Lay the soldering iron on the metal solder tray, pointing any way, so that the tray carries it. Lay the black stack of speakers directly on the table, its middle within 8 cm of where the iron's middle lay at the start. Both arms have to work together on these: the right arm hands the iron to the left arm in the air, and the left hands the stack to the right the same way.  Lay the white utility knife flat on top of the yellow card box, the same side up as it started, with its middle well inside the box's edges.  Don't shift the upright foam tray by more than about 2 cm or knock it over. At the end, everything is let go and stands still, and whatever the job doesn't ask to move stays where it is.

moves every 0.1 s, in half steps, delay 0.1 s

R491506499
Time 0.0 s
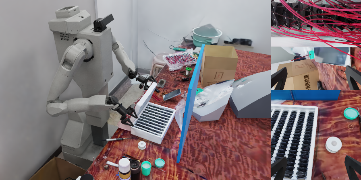C534 R500788573574562474467501406089e352774598 L541786688588535468467594512089e445748801

R478510499
R451528494499500503494
R427544492499498504494e418446459
R409560488502490516487e412430431
R402568486502484529490
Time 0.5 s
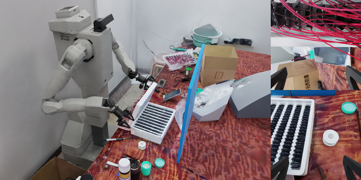C534 R489796572573564477468502405079e343768593 L541786688588535468467594512089e445748801

R409554483500480536486
R421542494504476541492e471430396
R429530498504474541487e487426379
R425528491502470546491e496418368
R412532486501470551486e506396349
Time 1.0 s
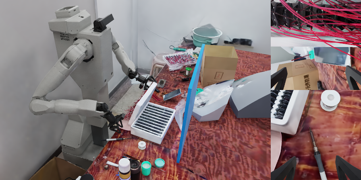C534 R472806569554583490485498401056e334753573 L541786688588535468467594512089e445748801

R403536490504468552492e523366324
R401540490504468552489e538348315
R393548491503466556493e558334310
R403548490503470550500e564348329
R412548486501474544500e567362349
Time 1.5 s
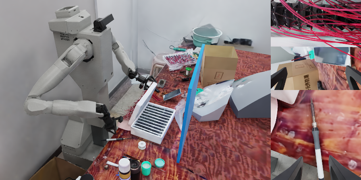C534 R461811569537593499498500400040e337737551 L541786688588535468467594512089e445748801

R429536485499480534500e558388382
R446524485499486526500e546414414
R465512485496490518500e532442442
R487502488496494508500e519470470
R501496496
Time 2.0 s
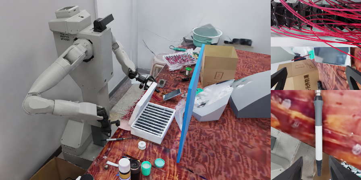C534 R452816567521598502507500400040e344724537 L541786688588535468467594512089e445748801

R497500503
R495500504
R497500503
R498500505
R497498503
R497500503
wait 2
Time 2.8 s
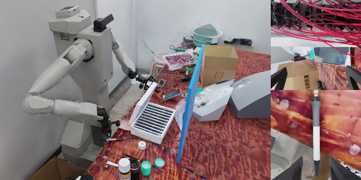C534 R452816567522598502507500400040e344723536 L541786688588535468467594512089e445748801

hold
R497504499498498501500
R495510498
R495522498500496500500e526472472
R499532496e533474467
R506530487
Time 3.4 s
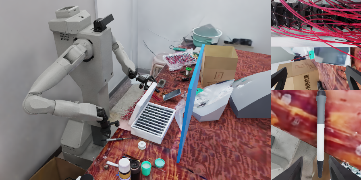C534 R448821569519598504510502400040e346722534 L541786688588535468467594512089e445748801

R521522482494500496500
R516522497e520506491
R505524507e525498487
R507514495
R523502481
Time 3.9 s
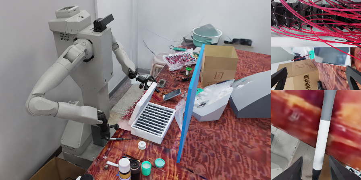C534 R449827569520598503510501400040e350722532 L541786688588535468467594512089e445748801

R514502493
R504502499e510494492
Re508492493
R504496499
R510494492
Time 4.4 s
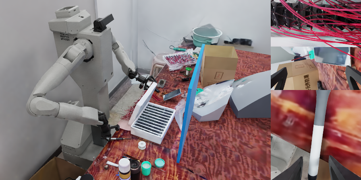C534 R451828568521598502509500400040e352721531 L541786688588535468467594512089e445748801

R507498495
hold
hold
hold
hold
R500500500500500500460
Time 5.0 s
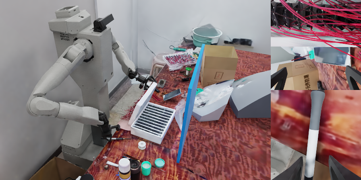C534 R452827567522598502509500400040e352721531 L541786688588535468467594512089e445748801

R500500500500500500460
R500500500500500500475
R498500501500500500487
R500500500500500500487
R500500500500500500487
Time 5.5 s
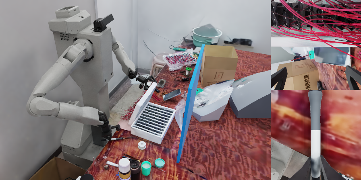C534 R452827567522598501509499400014e353719529 L541786688588535468467594512089e444747802

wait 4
R500488494 L498492505497502503500
R500478487 L497482510492502507500
R510448473502500499490 L494472513483506517500
R518424468e539400448 L489470512475510526500e466474525
R534402469505496496490e551378441 L485472512471512532500e463472526
R549386472506494494490e561362444 L477482508467512537500
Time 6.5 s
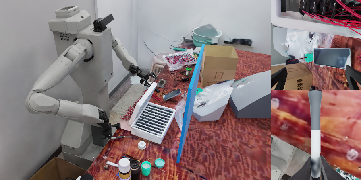C534 R454816563521598504509502400014e357707523 L543778691580541457453588497089e441742805

R566372487513492489490e567352451 L471488502465514540500
R573362502518492485490e570342458 L477486502467514537500
R576360522527490480490e568346470 L482482502466512535500
R578358540532488478490e558358479 L481482500466512535500
R581360560539484473490e543386489 L480484498466512535500
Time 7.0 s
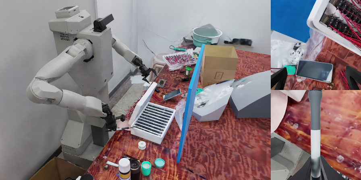C534 R466793565530593520514517402014e367684516 L538771690558547433425563480089e436738809

R580366571542484470490e524422496 L483484500464510536500
R565394570536486470490 L485482499464510536495
R546424577537488474490 L484478497464510536495
R535440585541488477490 L483478495466512535492
R535444587541490477490 L485474493465510534494
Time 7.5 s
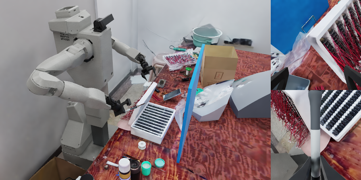C534 R481768584544570556533545417014e370677515 L532766689534538414407526474082e432740807

R526464556526494484490 L492484496479504518500
R517474549523494486490 L494480494479506518495
R513478544519494489490 L494486496486506514495
R517472549523496488490 L494478494479506518500
R515474550523496488490 L496484495484504514500
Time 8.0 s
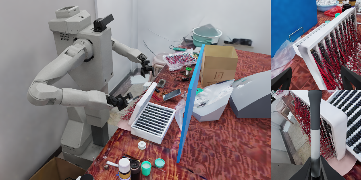C534 R485761598548552571544556430014e366696518 L529762687523527406403504477074e431743805

R519470553524494485490 L490478491478506521494
R518472551523494486490 L494486494486504514494
R518472557524494485490 L488480491478506521500
R516472552521494486490 L490488495486504514500
R518472557523494486490 L485478488480506520495
